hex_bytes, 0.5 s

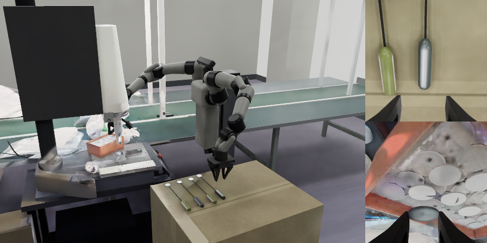R -443 737 1824, -42 91 -3, 8 1 -100, 24. L 159 693 1201, 0 100 0, 90 0 43, 37. Base. Camera 867, 0 34 94, 100 0 0

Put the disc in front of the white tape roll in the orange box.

80780183980580A7ECC5A800800800800800800924800800800
